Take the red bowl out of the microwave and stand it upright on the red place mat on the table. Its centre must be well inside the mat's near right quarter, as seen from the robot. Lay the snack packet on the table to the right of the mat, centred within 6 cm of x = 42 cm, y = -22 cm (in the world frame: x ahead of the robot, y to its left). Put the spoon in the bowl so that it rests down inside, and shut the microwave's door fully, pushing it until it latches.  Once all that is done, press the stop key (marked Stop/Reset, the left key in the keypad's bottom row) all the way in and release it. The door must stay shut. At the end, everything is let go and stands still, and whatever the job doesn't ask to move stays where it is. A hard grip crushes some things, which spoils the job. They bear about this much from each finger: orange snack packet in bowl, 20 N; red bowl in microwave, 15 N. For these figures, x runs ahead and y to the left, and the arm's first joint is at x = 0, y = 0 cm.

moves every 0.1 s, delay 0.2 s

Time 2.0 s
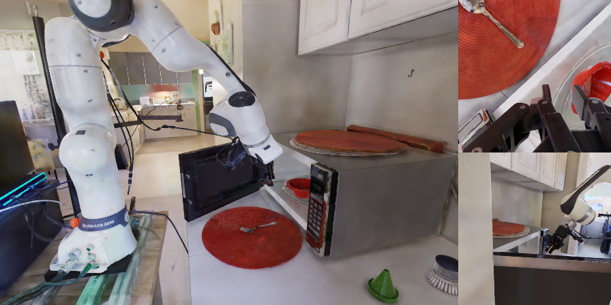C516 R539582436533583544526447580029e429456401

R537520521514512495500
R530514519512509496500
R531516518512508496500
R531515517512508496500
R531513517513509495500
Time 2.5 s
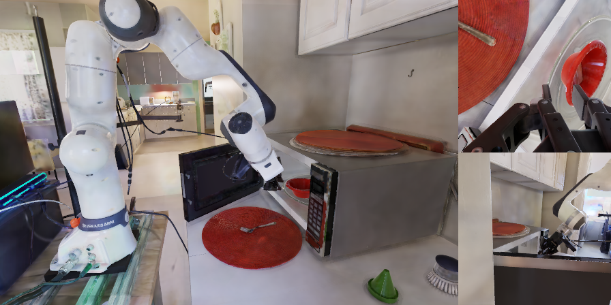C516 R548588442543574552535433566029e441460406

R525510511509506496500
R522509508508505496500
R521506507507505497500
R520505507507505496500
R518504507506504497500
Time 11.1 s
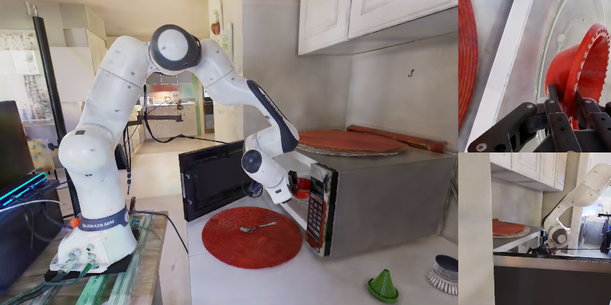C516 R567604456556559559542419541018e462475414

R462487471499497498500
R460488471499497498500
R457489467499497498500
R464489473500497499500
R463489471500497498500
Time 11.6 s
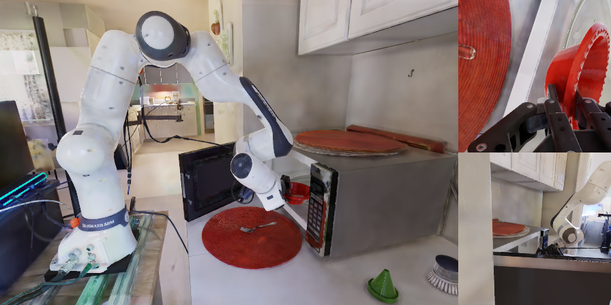C516 R556604445554560559541420543018e457470409

R462488469499497498500
R458489466499497498500
R465489473
R465489472500498498500
R463490470500497498500
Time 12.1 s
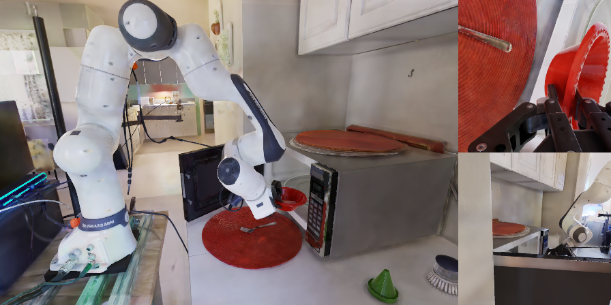C516 R546604434552561560541421545018e452466404

R460491466500497498500
R467490472500498498500
R468491470500497497500
R468492469500496497500
R465494465500496497500
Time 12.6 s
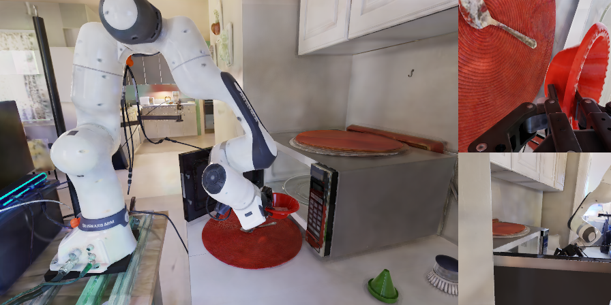C516 R536604423550561561541421546018e448463399

R472493472500497497500
R472494470500497497500
R472496469500496497500
R470498464501496497500
R476496471501497497500
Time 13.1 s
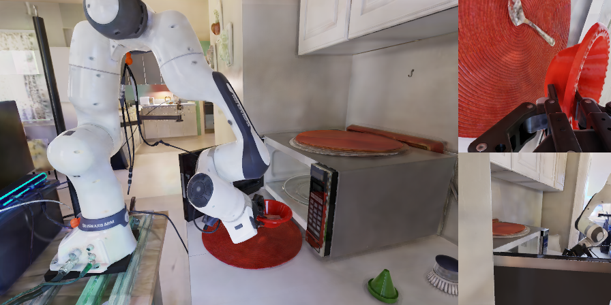C516 R527606411547562563539421548018e446462394

R477498469501497497500
R477501468500496497500
R476505464500495497500
R481505470500496497500
R481507468500496497500
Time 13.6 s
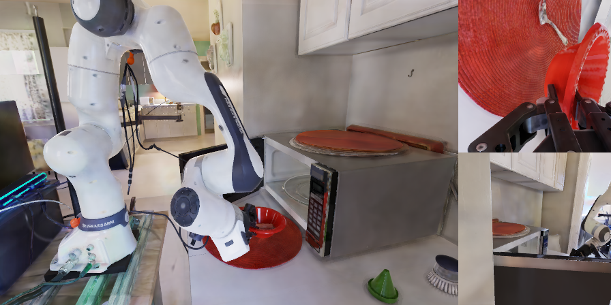C516 R519607399544561566536421549018e445462389

R481508466500495498500
R480509461500494498500
R486507468500495498500
R486508466500496497500
R485510465500495497500
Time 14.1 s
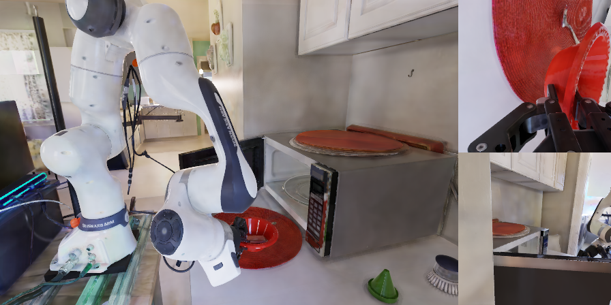C516 R511610386540561569533420551018e448464384

R482511460500494497500
R486509467500495498500
R488513469500496498500
R490516474500496498500
R491518477500496497500
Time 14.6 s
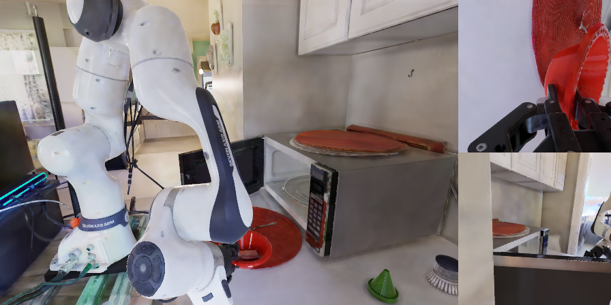C516 R505613374537560571530420552018e453468378

R492518479500496497500
R495517484500497497500
R498515490500498498500
R500513494
R502511496
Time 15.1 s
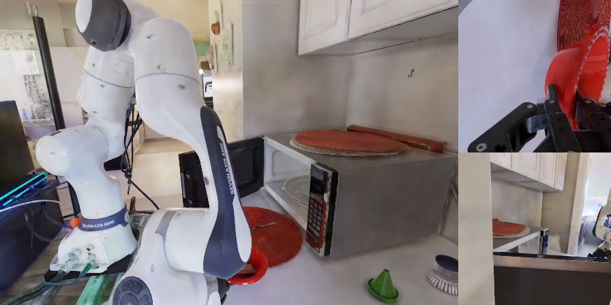C516 R501620367535559572528420552018e459474373

R504508497499499497500
R505507497499500496500
R506507496499500496500
R506506496499501496500
R507504496499501496500
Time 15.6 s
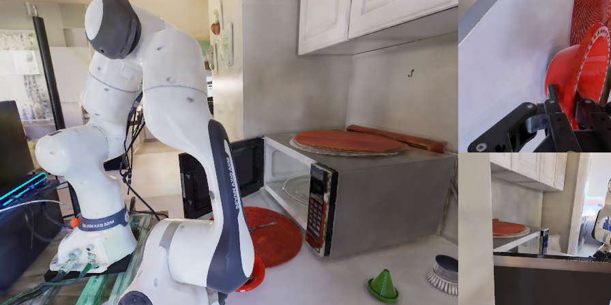C516 R500624367532560573528420553018e462478372

R507502496499502496500
R507500496499502496512
R506499496499502496512
R506498496499502496509
R506498496499502496500
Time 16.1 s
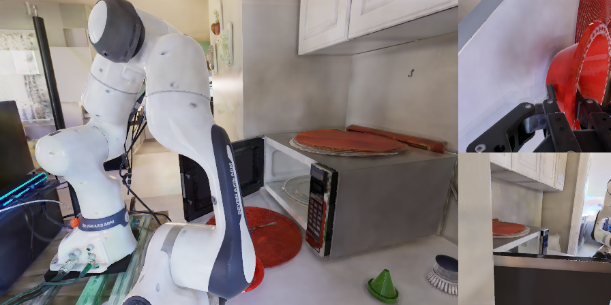C516 R500626367532560573528420553025e464479371

R505498497500501497500
R503498498
R502499499
hold
hold
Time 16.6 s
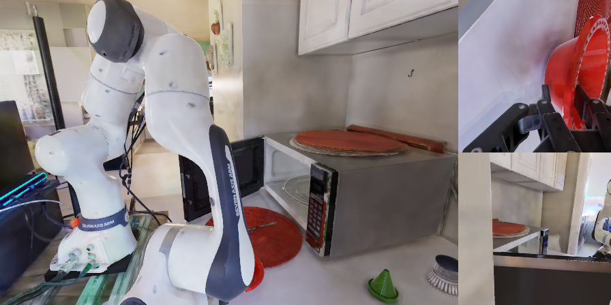C516 R501626366535559573526419553030e463479371

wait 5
R494492489500500500507
R489484479500500500507
R483475468500500500506
R479468462
R482459469494497502500
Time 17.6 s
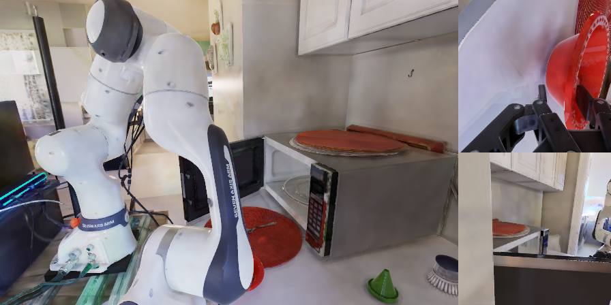C516 R501625363535559573526419553037e463479370

R486453477489494503500
R494454494483492505500
R500459506479491506500
R504469521477490507500
R504478529476490507500
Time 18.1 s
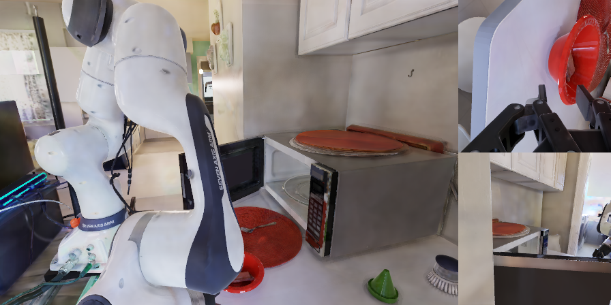C516 R496614351530566568522425563037e454472371

R504486532476490506500
R503491532476490506500
R504493531476490505500
R505494530476490504500
R506494529475490504500
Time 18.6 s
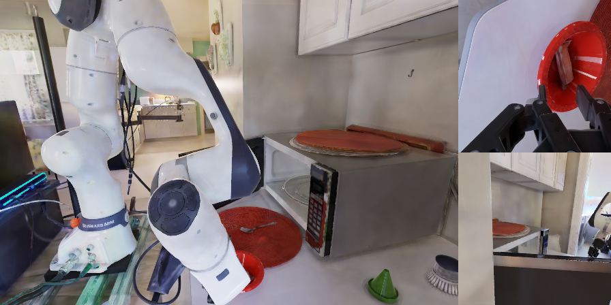C516 R500609359515585550515448584037e441461383

R507494528475491503500
R507493526477491502500
R507493524480493501500
R506493520483494500500
R504493513489497498500
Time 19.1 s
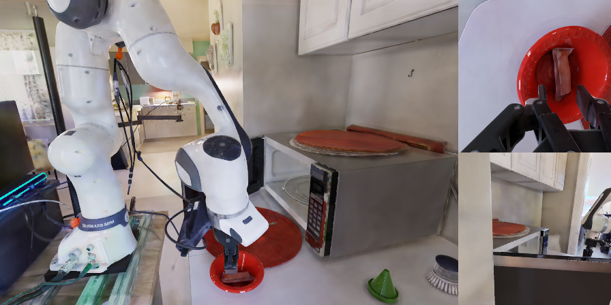C516 R502610369502597524503476597037e434457389

R504493511491498498500
R504493509492498498500
R505493511491498498500
R506493514491498498500
R506494515491497498500
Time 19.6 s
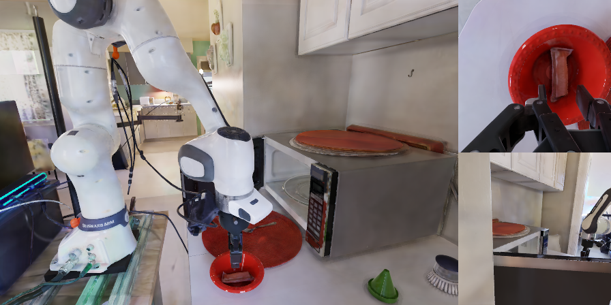C516 R504610372498599510497490599037e433457391

R505494515493498497500
R504494512495499497500
R503494509497500496500
R502494507499500496500
R502494506499501496500
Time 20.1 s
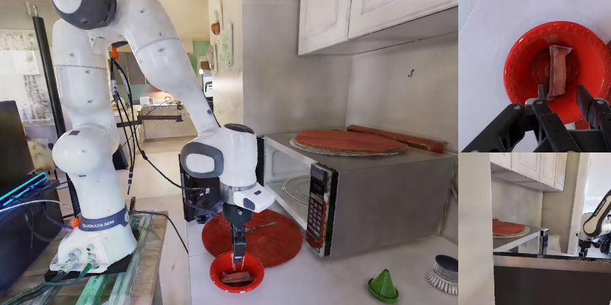C516 R505610375496600501493499600037e433457392

R502493507499501496500
R502493507499501496500
R501494507500500497500
R500495505
R500497502
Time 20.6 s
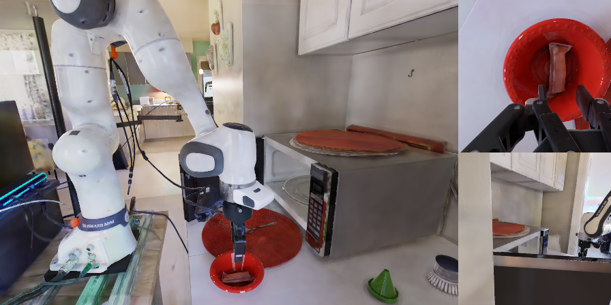C516 R505609376498600500493500600037e432456392

hold
hold
R500501498
R500502498
R500502499
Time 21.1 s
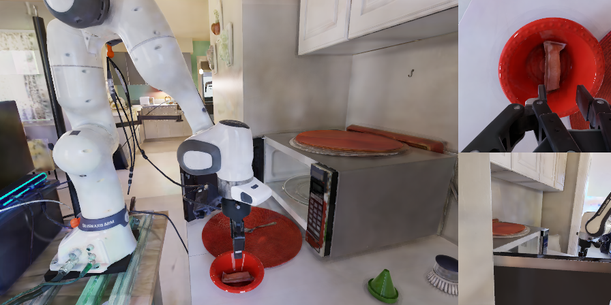C516 R505608377500600500493500600037e430456392

hold
hold
hold
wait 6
R502500499
R502499499
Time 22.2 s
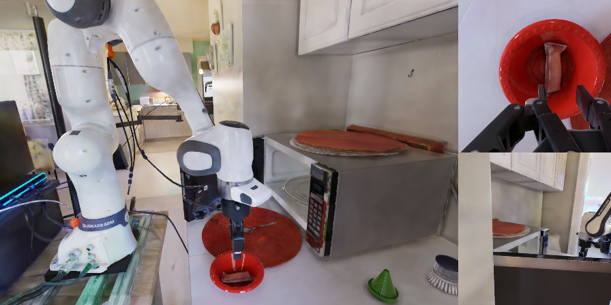C516 R505608377500600500493500600037e431456392

R502499499
R502514500500502500500
R502529501500503500500
R501539502500503500500
R500548502
R500551501499501501500
R501545498
R502538496
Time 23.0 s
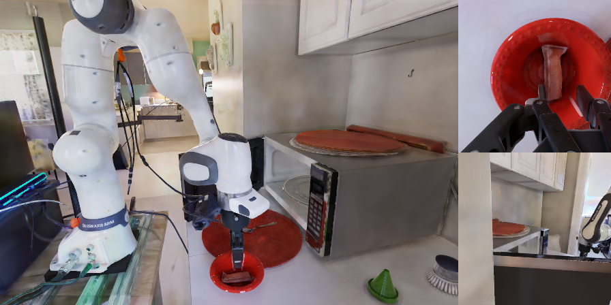C516 R505617378501600500498500600037e440460395

R503527496
R503519497
R503510498
R503505499
R502501500502499500488
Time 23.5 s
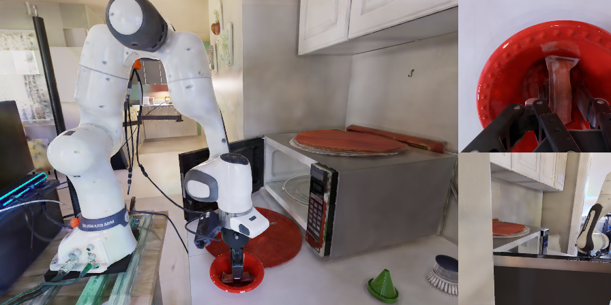C516 R505629378500600498498502600037e454467397

R502500500502499500488
R501500500502499500490
hold
hold
hold
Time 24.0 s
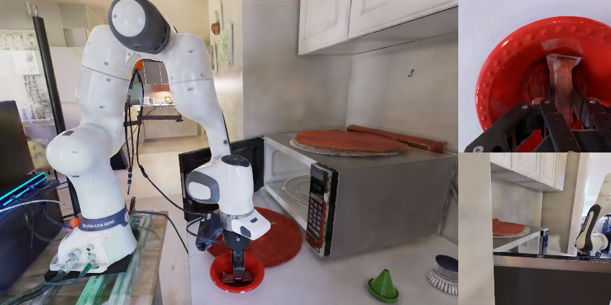C516 R506630377500600499498501600025e455467397

hold
R499500502
R499500502
R499500502
R499496501
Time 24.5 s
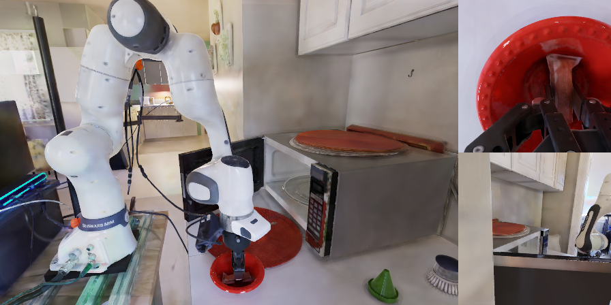C516 R506630377500600500497500600025e455467396

R499493501
R499479500
R499466500
R499452501
R498443505
R495454508
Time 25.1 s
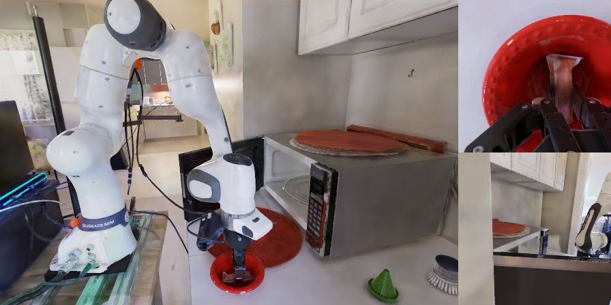C516 R506627376499600500496500600025e452466396

R491469510
R489484510
R489493508
R491497506
R493497505
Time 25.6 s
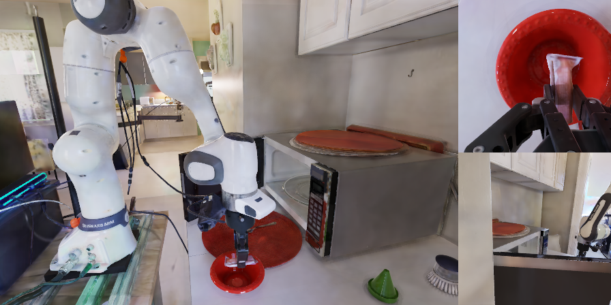C516 R507615376500600501496499600025e440459395

R496496504
R498496503
R499496502
R500498500
hold
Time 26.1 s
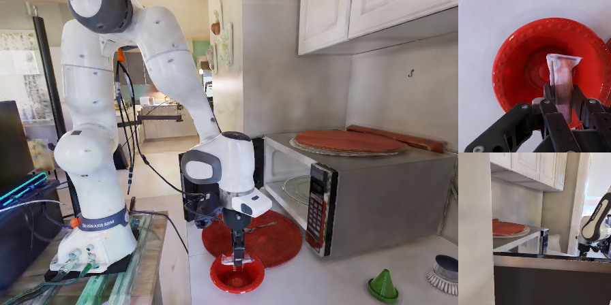C516 R505615377499600500497500600025e438459395

hold
hold
hold
hold
hold
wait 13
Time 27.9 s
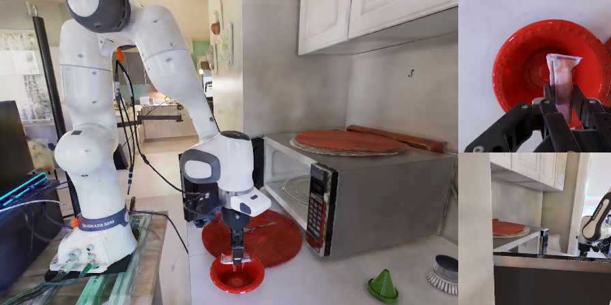C516 R505614377499600500497500600025e438458395

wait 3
R509500488
R519500477
R522500473
R525501468
R526502466
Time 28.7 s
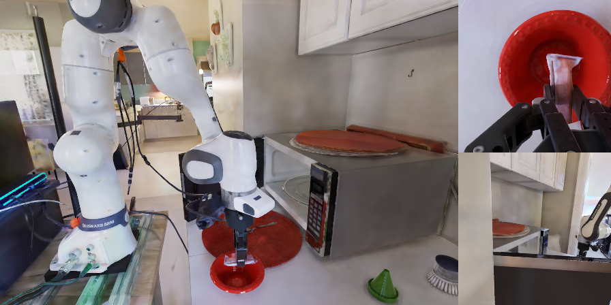C516 R508614374501600500498500600025e439459395

R527502467
R529504466
R530506466
R529507468
R523519474
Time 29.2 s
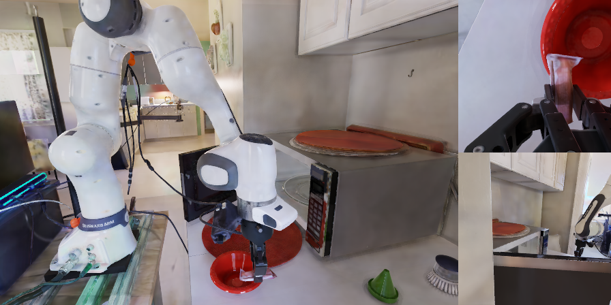C516 R518614361501600499499501600025e447463393

R517527482
R512531489
R509528493
R507524495
R506519496
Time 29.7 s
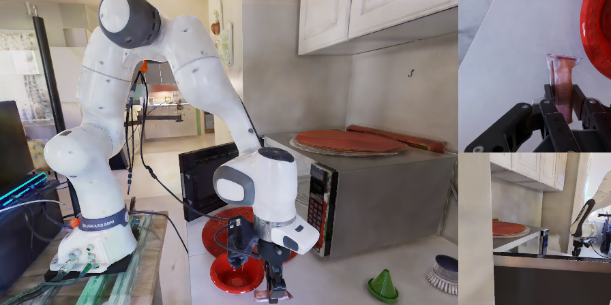C516 R525620353500600500499500600025e457469391

R505515497
R504512498
R504510498
R504509498
R504509498
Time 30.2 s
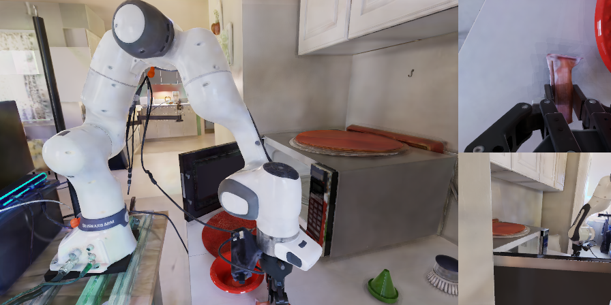C516 R526627353498600500498500600025e463474389

R503509498
R503506497500499498513
R503504497499499498513
R503501497499499498510
R503499498
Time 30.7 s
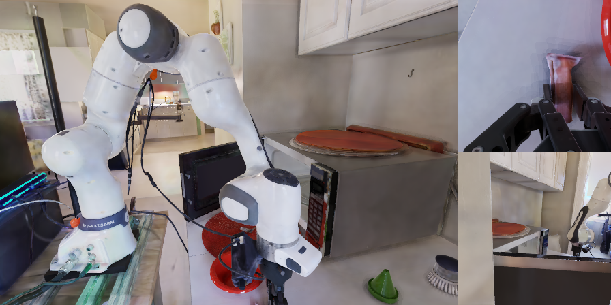C516 R526631353498600501498499600032e465476389

R503499499
R502499499
R502499499
hold
hold
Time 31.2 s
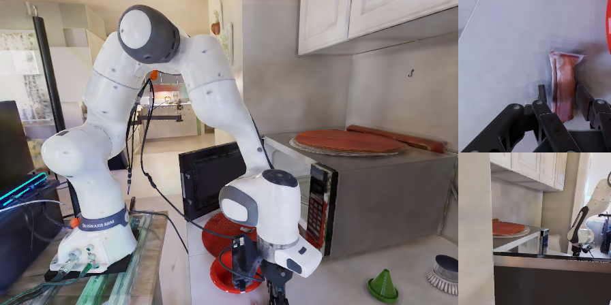C516 R527631352500600500498500600038e465476389

hold
hold
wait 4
R499478500
R499457500
R499443508500507501494
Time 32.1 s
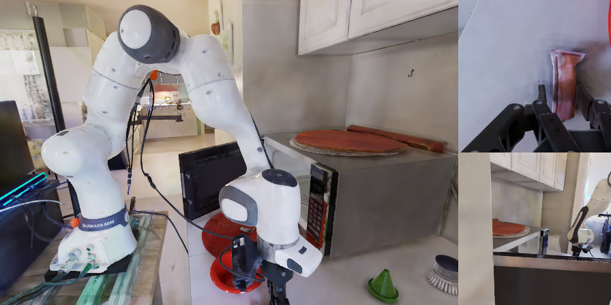C516 R527631352500600500497500600038e464475389

R495437520501515502494
R491450532502522502500
R488466538502526502500
R485482538502528502500
R485491535501529503500
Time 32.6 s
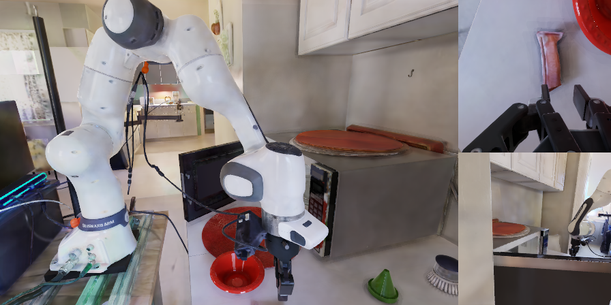C516 R530615355502600499510501599032e456468393

R486495533501530503500
R489495532500530503500
R490494532500530503500
R491493532500530502500
R491493531500530502500
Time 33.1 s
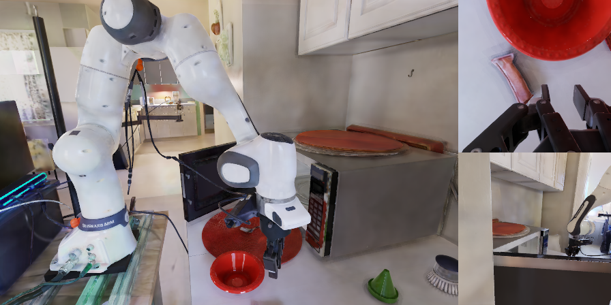C516 R529614367502600500544499590032e452466398

R491493531500530502500
R491493531501530502500
R491493531501530501500
R491493531501531501500
R491493531501531501500
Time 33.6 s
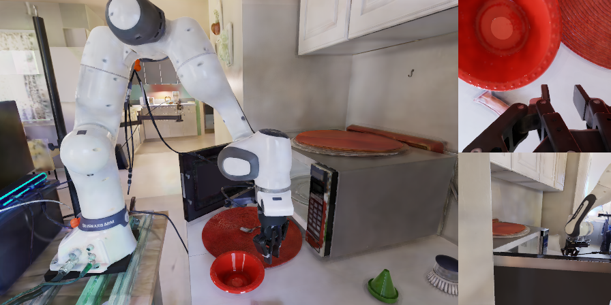C516 R529614379501600500572499569032e451465403

R491493532501531501500
R491493533501531501500
R491493533501531502500
R491494533501531502500
R491494532502531502500
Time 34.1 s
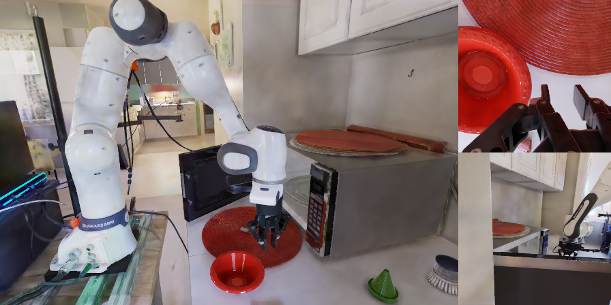C516 R528613390502600499592499540032e449465408

R491494532502531502500
R490495532502531502500
R490495532502532503500
R490496532502532503500
R491496532501531503500
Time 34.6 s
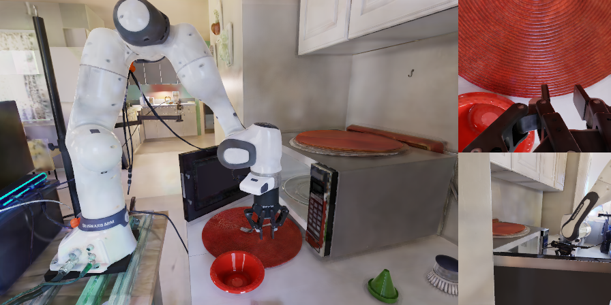C516 R528613401503600499600497505032e447465413

R492496531501531503500
R493496531501531503500
R494497531501531503500
R495497530501531503500
R496498530500532503500
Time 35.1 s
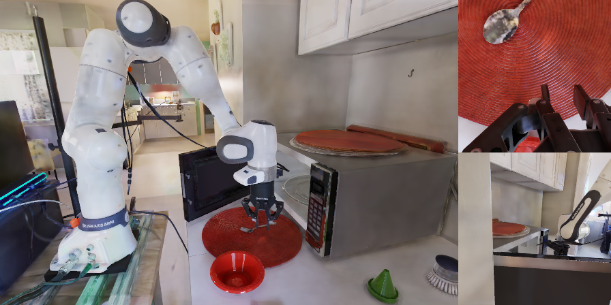C516 R527612413503600500595497469032e444464417

R497498530500532504500
R497499530500531504500
R498499530500531503500
R498499528499530503500
R498499525499527503500
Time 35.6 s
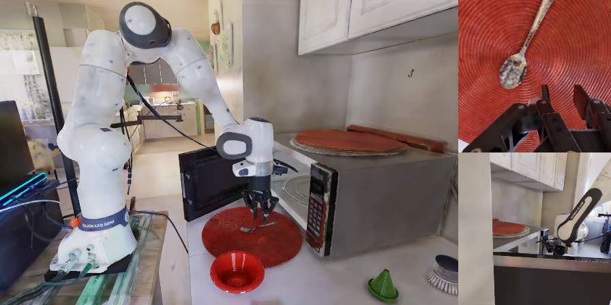C516 R526612424503600501578498437032e442465421

R498499521499523503500
R498499513499516503500
R498498510499514503500
R498498509500513504500
R498497510500513503500
